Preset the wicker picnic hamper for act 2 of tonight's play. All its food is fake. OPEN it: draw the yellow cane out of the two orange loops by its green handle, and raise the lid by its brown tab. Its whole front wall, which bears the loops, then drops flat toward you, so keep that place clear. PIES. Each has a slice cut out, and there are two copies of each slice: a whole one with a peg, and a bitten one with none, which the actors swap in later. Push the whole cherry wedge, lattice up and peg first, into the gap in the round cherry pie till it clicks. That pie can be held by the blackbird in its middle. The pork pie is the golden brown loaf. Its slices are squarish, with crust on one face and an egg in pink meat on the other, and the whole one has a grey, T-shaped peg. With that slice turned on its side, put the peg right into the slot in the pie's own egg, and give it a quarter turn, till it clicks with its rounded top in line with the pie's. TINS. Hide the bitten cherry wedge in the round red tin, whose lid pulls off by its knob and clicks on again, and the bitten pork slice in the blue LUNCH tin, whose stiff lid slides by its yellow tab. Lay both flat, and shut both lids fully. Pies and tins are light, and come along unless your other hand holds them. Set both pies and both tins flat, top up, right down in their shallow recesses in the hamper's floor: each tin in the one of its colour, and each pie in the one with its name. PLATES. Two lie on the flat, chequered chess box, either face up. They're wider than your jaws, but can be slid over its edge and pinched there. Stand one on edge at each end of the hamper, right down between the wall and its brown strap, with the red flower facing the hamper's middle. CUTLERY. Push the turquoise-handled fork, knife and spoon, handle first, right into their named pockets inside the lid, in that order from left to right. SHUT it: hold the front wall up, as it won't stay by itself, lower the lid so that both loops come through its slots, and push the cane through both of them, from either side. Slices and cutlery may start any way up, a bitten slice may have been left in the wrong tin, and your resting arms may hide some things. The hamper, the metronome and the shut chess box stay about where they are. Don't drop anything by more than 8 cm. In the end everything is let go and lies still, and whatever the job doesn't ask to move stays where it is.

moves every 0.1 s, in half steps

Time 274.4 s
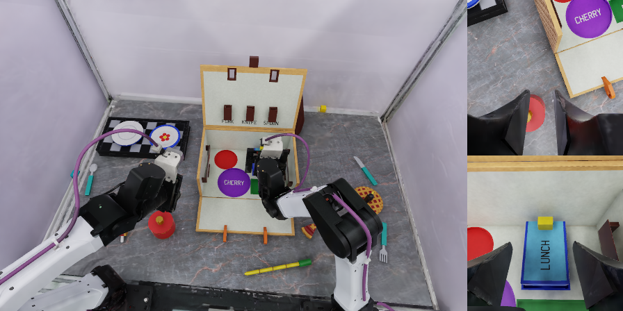C557 R532704392501525597600502499077 L464679343531563571591501460029

R502514479493502497500
R500500489
R499490497
R500488500
R502492501
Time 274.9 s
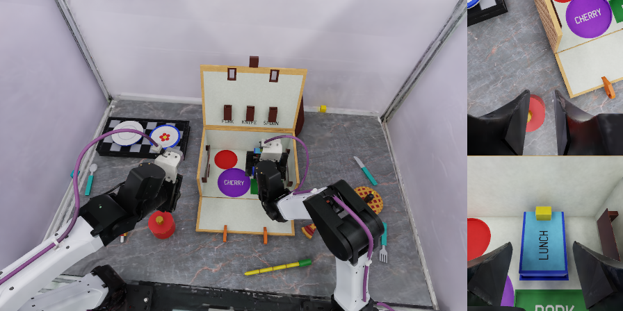C557 R532706389502528596600501498077 L464679343531563571591501460029

hold
hold
hold
hold
L496506494501512498517
L491514490504526495517
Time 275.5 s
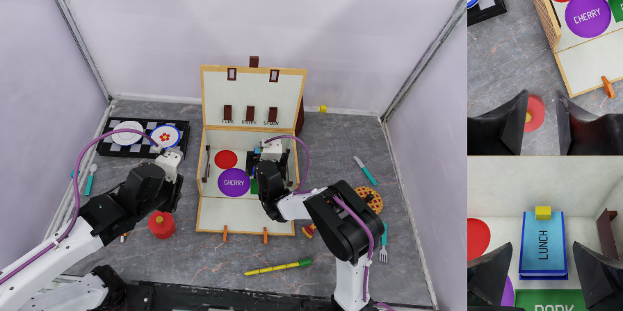C557 R532706389502528596600501498077 L464679343531564571591501459033

L487522479505542493513
L484530470508552492500
L491528468509556493500
L497528466509558493500
L496528468509556493500
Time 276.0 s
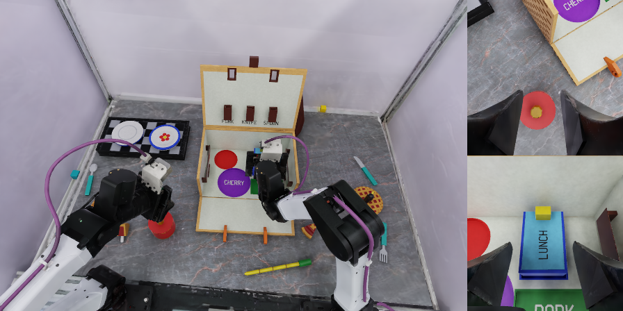C557 R532706389502528596600501498077 L458683339549560563580498440045

L494528467509556493500
L495530465509556493500
L496530464509556493500
L495534459508554492500
L495536455504552491500
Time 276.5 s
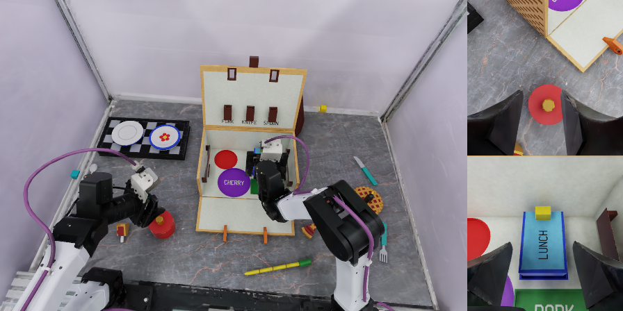C557 R532706389502528596600501498077 L453686338562555556566501425045

L497538455501550492500
L499536454501548492500
L501536457498542490500
L500530459499538491500
L502524464500532489500
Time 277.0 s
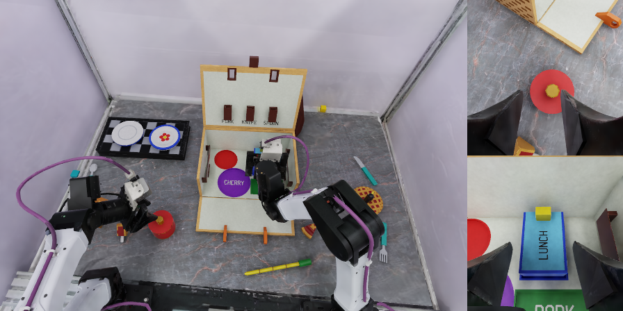C557 R532706389502528596600501498077 L447693335573554543550501413045

L506520470500528489500
L513508475500522489500
L517506479500516489500
L521504481500512489500
L522508483498508488500
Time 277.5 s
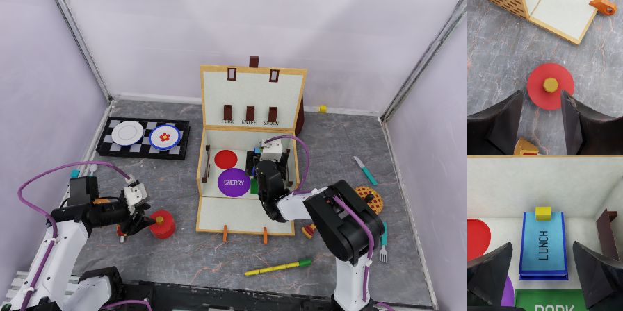C557 R532706389502528596600501498077 L447696334576554538543502410045

L520508482496508488500
L520514482496506488500
L523516481495506487500
L523516481495506487500
L523510481495508487500
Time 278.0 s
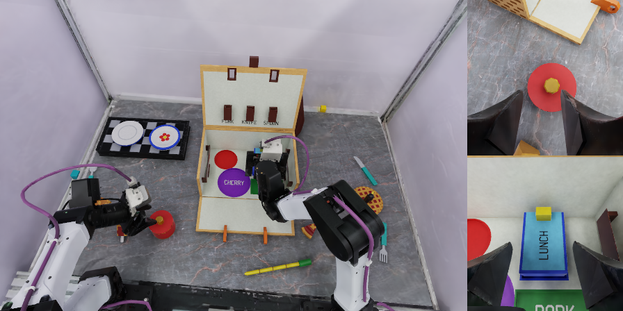C557 R532706389502528596600501498077 L447698335576553538542504410045

L520506482494506489500
L521504481492506488500
L520504478492506488500
L520504478492504488500
L517504479492504488500
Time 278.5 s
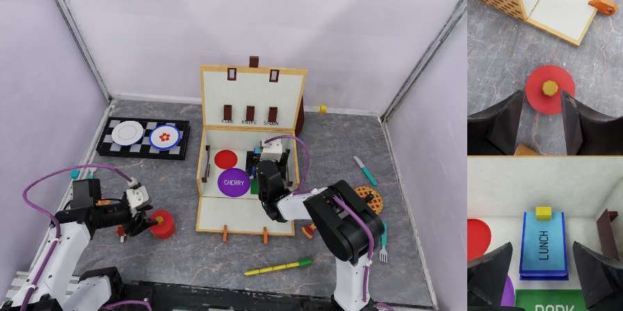C557 R532706389502528596600501498077 L448698334577552537541503409045

L513504484493502491500
L508498490496502494500
L502498494
L502500496
hold
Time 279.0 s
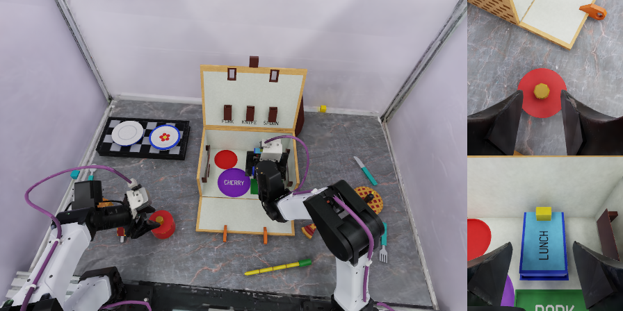C557 R532706389502528596600501498077 L450698332580549535540500408045

hold
hold
L499504502
L500510504502500501500
L502518505
L503524508
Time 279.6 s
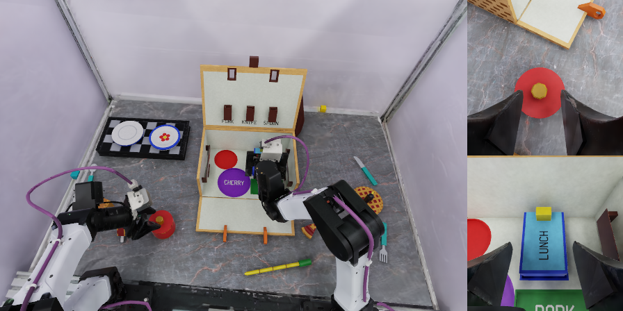C557 R532706389502528596600501498077 L450700332580550534540498408045

L502518510
L503514514
L503514514506498502500
L502518512
L499516513
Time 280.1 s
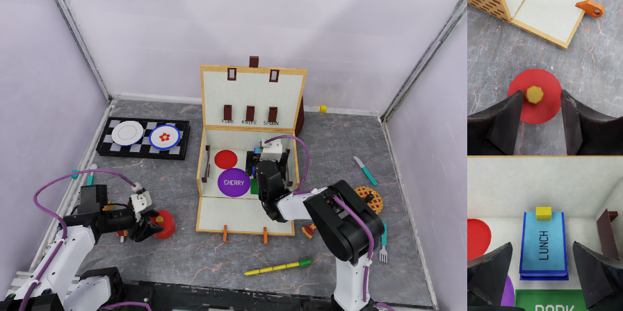C557 R532706389502528596600501498077 L452703331581549533539497408045

L498516516505496504500
L498518516505498504500
L496516514505498504500
L494512515504496506500
L494506515506496507500
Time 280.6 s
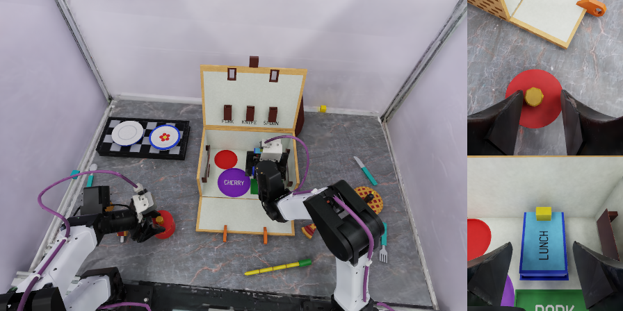C557 R532706389502528596600501498077 L452705332581548532539496408045

L494504515506496507500
L493506512506496507500
L491506511506496507500
L491506511504496506500
L492502510504498506500
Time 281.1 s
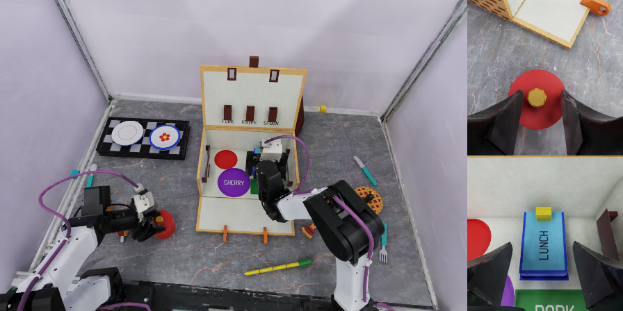C557 R532706389502528596600501498077 L452705333580549534540498408045

L495502507
L497500503
hold
hold
hold
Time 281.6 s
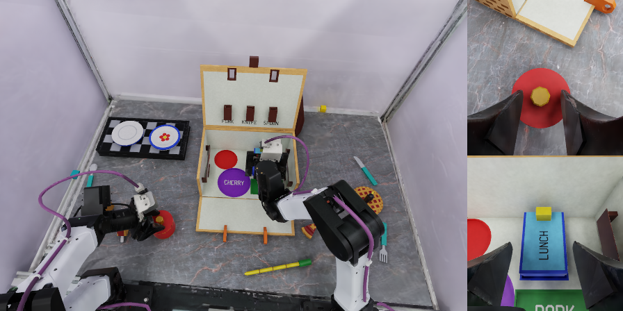C557 R532706389502528596600501498077 L452706333579550535541499409045

L500498500501500498460
L500498500501500498460
L500498500501500498466
L500498500500500500481
L503498499500502500481
L503498499500502500481
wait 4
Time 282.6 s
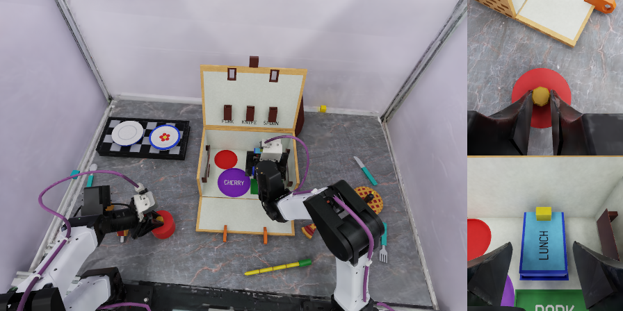C557 R532706389502528596600501498077 L452706333579550535541499409020

R487494475500496500510 L501490498498500499490
R472488447500492500510 L502482496496500500490
R469484444502490501508 L502480496
R457466437506486502500 L511462505
R460456436508484506500 L519448512502502501490
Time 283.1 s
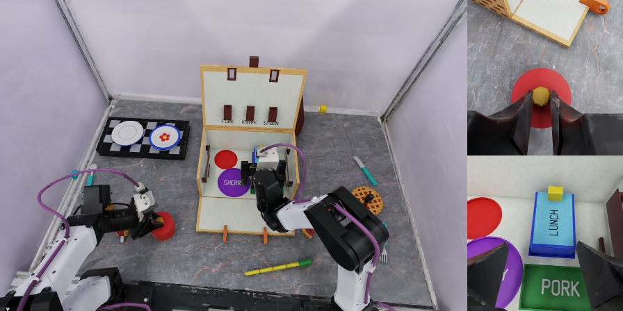C557 R528707381496530595600499504086 L452704332579551533540497408020

R463460428507482505500 L525438517
R466462425507476505500 L543436522503506499490
R467464428507472505500 L557442524501508498490
R472470428505468504500 L572444525501512498490
R474474448506474502500 L551458530
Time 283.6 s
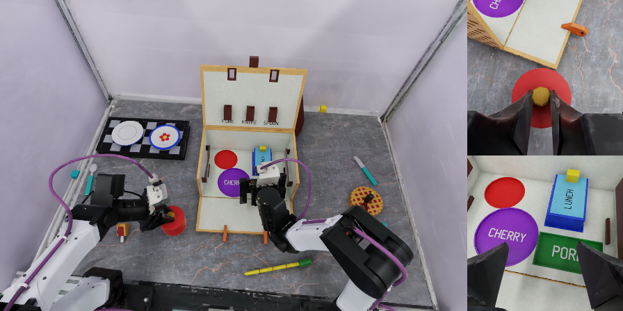C557 R524703365482529594598501519086 L463694332583551523528497404020

R482476456506470502500 L555458536505506498490
R490480457506468502500 L563458537508508497490
R498486447504462502500 L580452537508516497490
R496482464504470502500 L563456535510510496490
R500480468506470502500 L565458538511508494490
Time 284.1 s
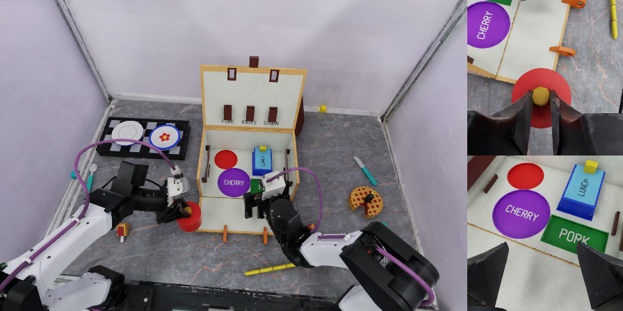C557 R524702356466529589593501536086 L475690334584552512517496401020

R501486466504468502500 L570462535511510494490
R511494453503464499500 L589462535509518495490
R518488458504466500500 L597462538509520493490
R521486461504468500500 L599464539509520493490
R523488464504472500500 L598468536510520491490
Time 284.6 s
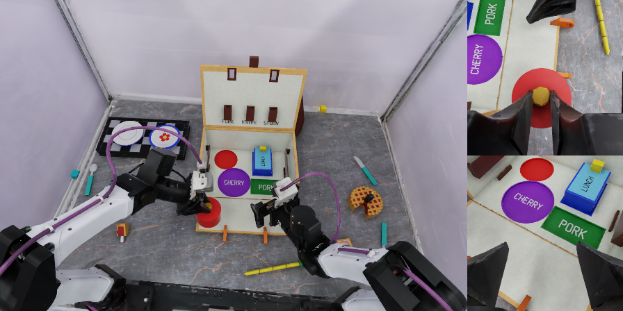C557 R529700349452527584587501549086 L490688336585552498501495400020

R519494458503468499500 L600474535510520491490
R514502452499464497500 L601478533510520491490
R510508450498462495500 L600482531510522491490
R507510447498460495500 L600486531508524490490
R508514445496458494500 L601490529509524489490
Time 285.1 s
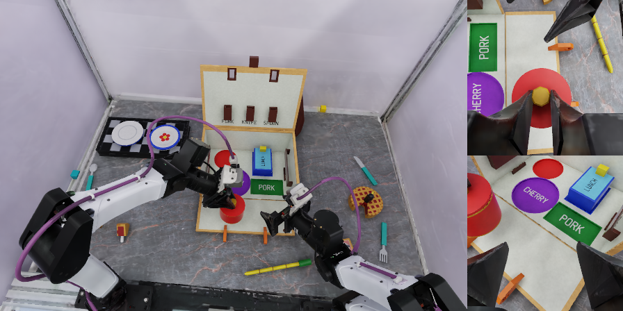C557 R534698343439524576578500562086 L508690340584553486487495401021

R507516447493460495500 L591490525509524489490
R509516441493456495500 L590494518507524488490
R510518435493452495500 L593494517507526488490
R516522431493450495500 L584498516505524487490
R516524429491448496500 L576502510505522489490
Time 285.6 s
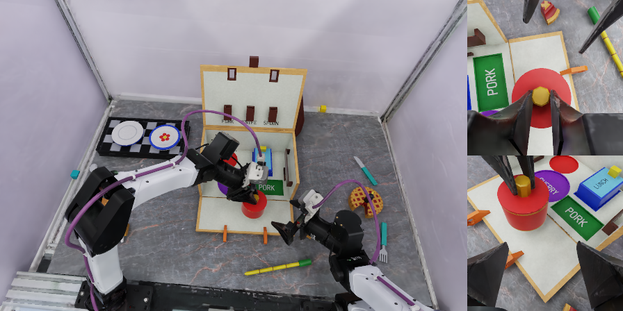C557 R540697337427524564565497576086 L524693345582552476474497403021

R517526433491448496500 L550508504504516491490
R518524440490448498500 L536508502502512490490
R513516447492448503500 L523504501502510490490
R510508454493450506500 L521502502503508488490
R507508462493456506500 L520492504505506487490
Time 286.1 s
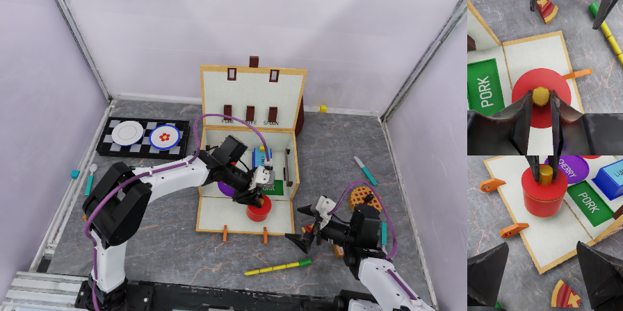C557 R547701331416529546548498588086 L527699344580553472470495405021

R509506469494464508500 L520484504505506487490
R511498479496472509500 L518482503505506487490
R512494486498478510500 L516482502505506489490
R513492495498480510500 L516482502505506489490
R513490499500482511500 L516482502505506489490
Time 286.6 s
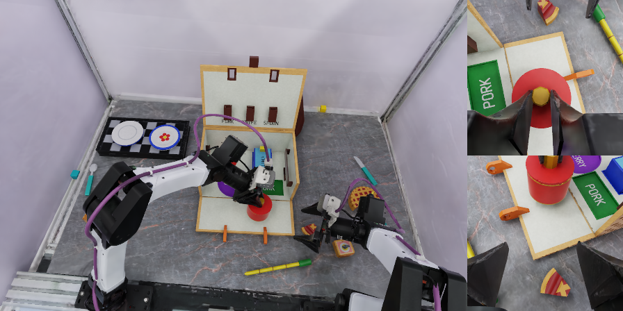C557 R553704332412531535537498593086 L527699344580552472469496405021

R517488505500486511500 L516484502505504489490
R516486504499488513500 L514486504504502491490
R509484499497490512500 L512490503502502494490
R504482500496492514500 L506494502
R501482498496494514500
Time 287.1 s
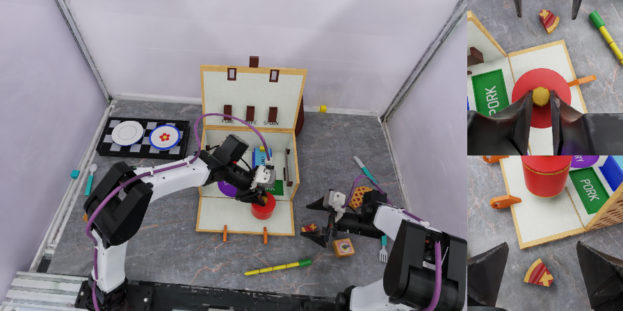C557 R557705334410532530531496595086 L529697345582549471467500406021

R504482502496496514500
R503482503494498515500
R505482504494498515500 L496504498
R505482504494498515500 L496502498
R505482504492500514500 L496502498
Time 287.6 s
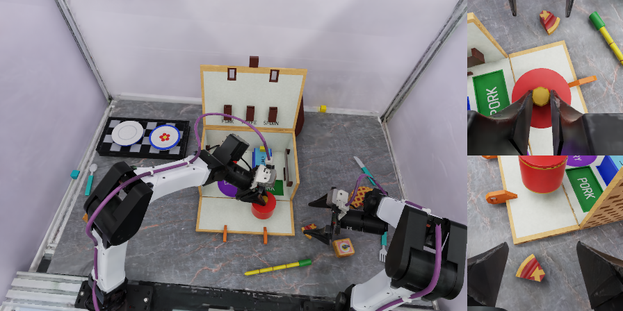C557 R560706336409531528528495596086 L530697345582549471467500406021

R500482500492500514500
R495480496492500514500 L496502498
R493482495492502514500 L496502498
R493482495490502513500 L496502498
R493482495490504513500
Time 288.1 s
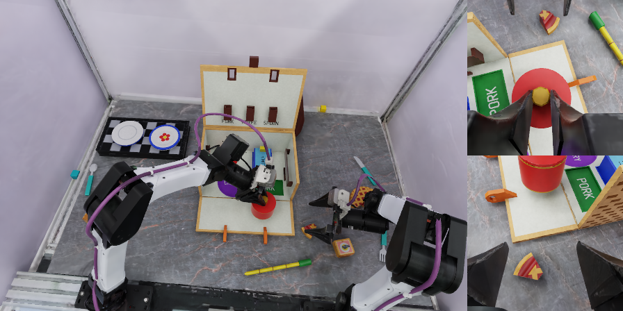C557 R560706337409531527527495596086 L529697345582549471467499406021

R493482495490504513500
R493482497491504511500
R494484498492502510500
R494490498494502508500
R497494497495500507500
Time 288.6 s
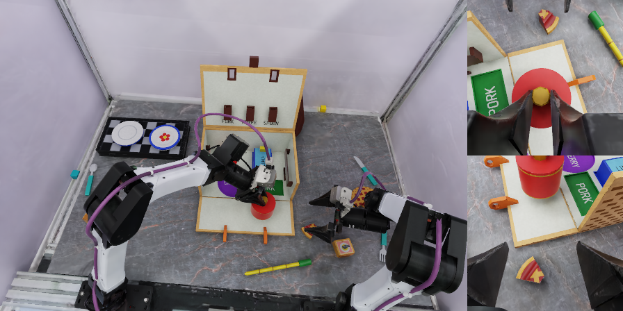C557 R560704337408527528528498596086 L529697345582549471467499406021

R498500495
hold
hold
hold
hold
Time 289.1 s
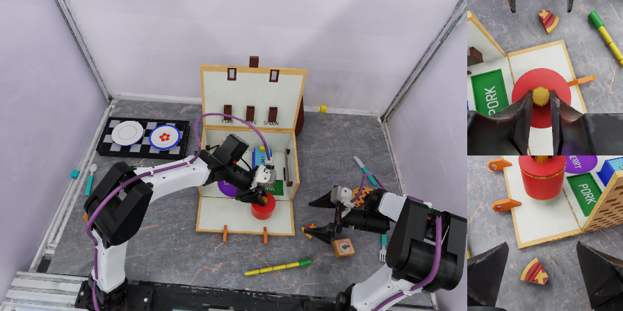C557 R559704336407526527528501596086 L529697345582549471467499406021

L499508502
L500514504
L498520504
L498526504500498500490
L498532504
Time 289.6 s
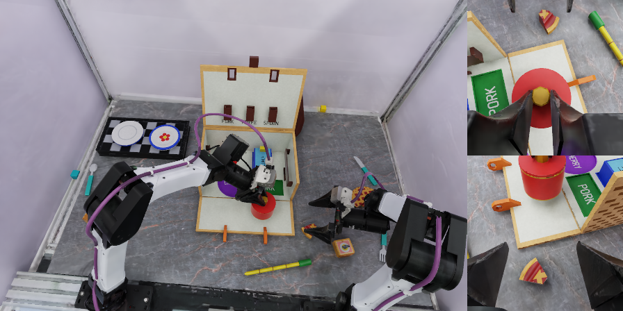C557 R559704336407526527528500596086 L529697345582549471467499406021

L498534504
L498538504
L498538504
L498538504
L498534504
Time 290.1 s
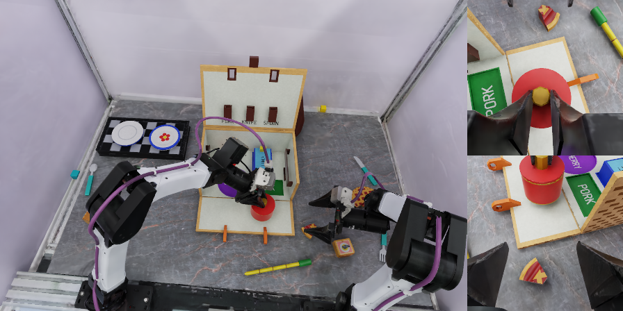C557 R559704336407526527528500596086 L529700345582549471467499406021

L498526504
L498522504
L497522503
L497522503
L497522501
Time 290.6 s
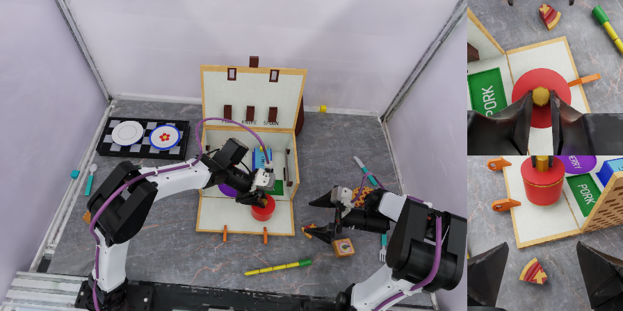C557 R559704336407526527528500596086 L529701345582549471467500406021

L497520501
L499512502
L498504504
hold
hold
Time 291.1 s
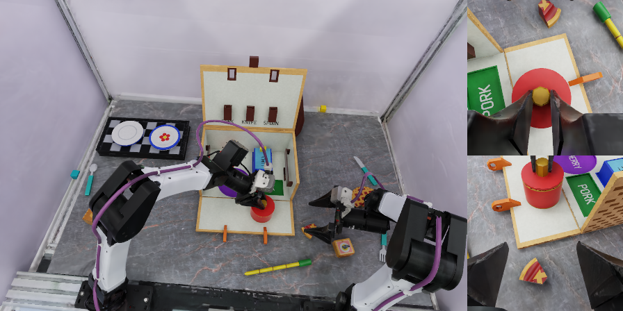C557 R559704336407526527528500596086 L529703345582549471467500406021

hold
R488500508501500498493
R476500516503500499493
R466498525505502498494
R455498525504502500500
R452496521
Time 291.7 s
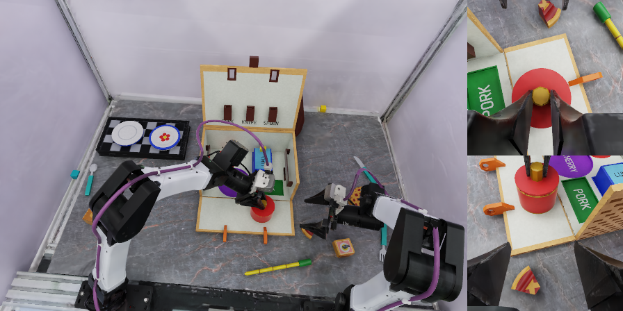C557 R556704339408528529529496596080 L529703345582549471467499405021

R453494524
R450494516
R446496510
R445500507
R449500509497502501500
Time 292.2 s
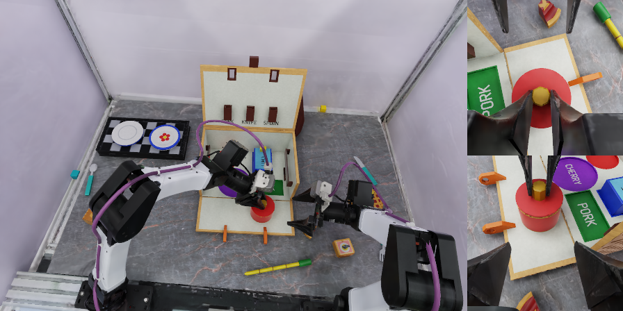C557 R547703341408527528528497596080 L529703345582549471467499405021

R461500510
R468502509
R474506505
R473510497497502501500
R475512498
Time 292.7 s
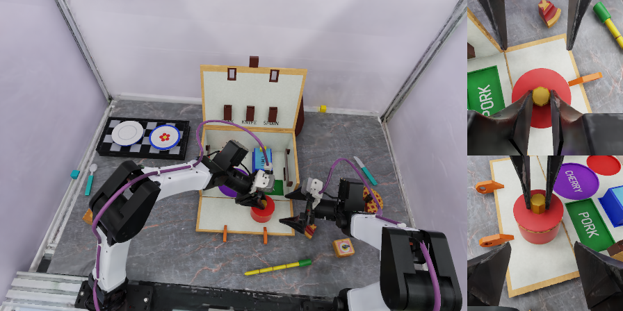C557 R542703343408527529529498596080 L529703345582549471467499405021

R477516497
R477520497
R478522495
R483518493
R488514493
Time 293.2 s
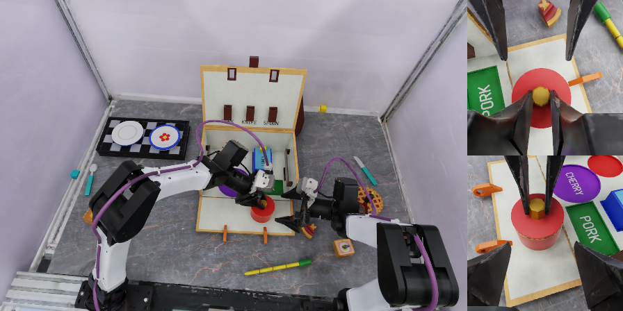C557 R539705344408527529529498596080 L529703345582549471467499405021

R493512491
R492512488
R492514488
R492514488
R494512489
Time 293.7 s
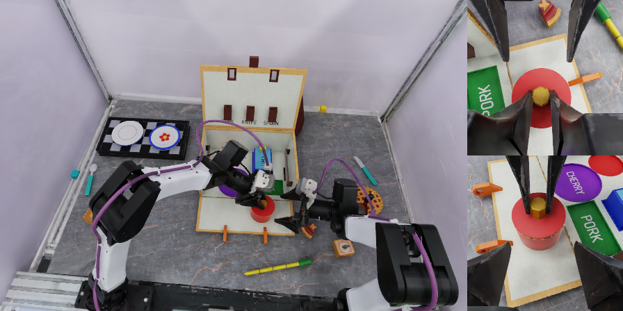C557 R538706343408527529530499595080 L529703345582549471467499405021

R494506493
hold
hold
hold
hold
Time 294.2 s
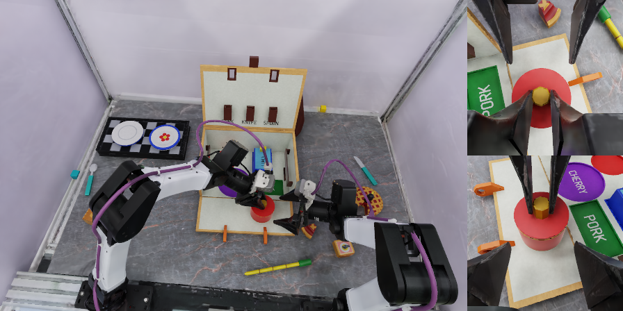C557 R538706343408527529530499596080 L529703345582549471467499405021

hold
R497502503
R491506507503500499500
R478514512
R469520517504502500500
R464526518
R466524519503504499500
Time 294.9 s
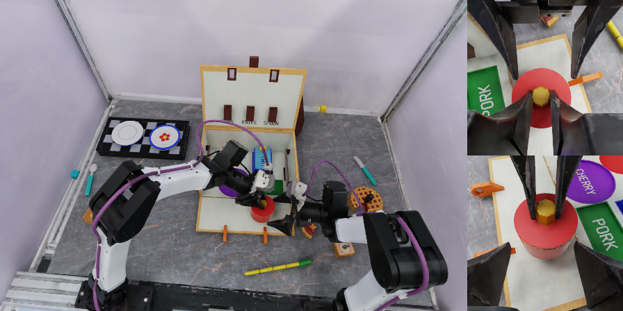C557 R533710343408528527528500596080 L529703345582549471467499405021

R472518521
R477512523504504500500
R482508518
R483508515
R484504513504500502500
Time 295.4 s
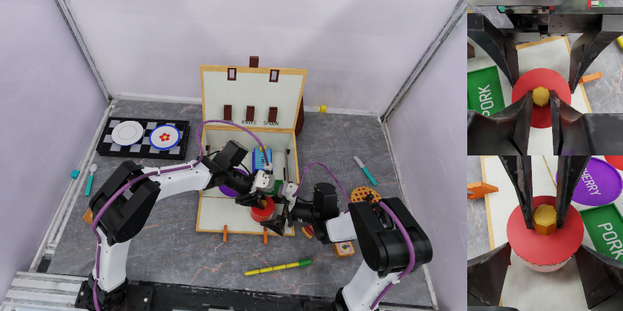C557 R528715345408529528529500596080 L529703345582549471467499405021

R487502510
R487502510
R486502512
R485504511
R487502510
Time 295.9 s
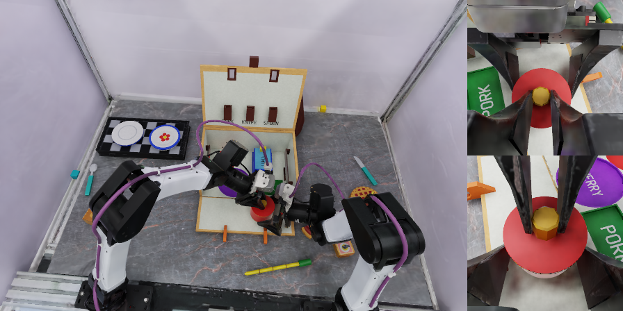C557 R527717345409529529530499595080 L529703345582549471467499405021

R490498509
R492494508
R494494508
R494494508
R494494508
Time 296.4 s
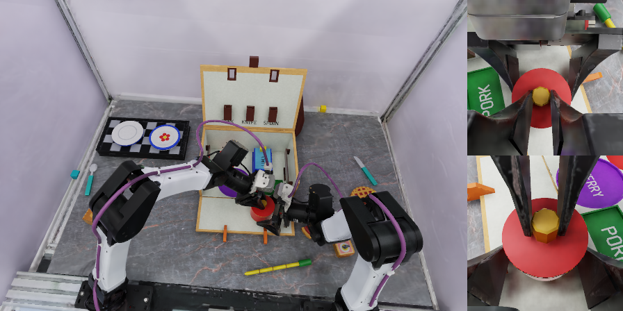C557 R526717346408528528530499596080 L529703345582549471467499405021

R495494507
R500496506
R500496504
hold
hold
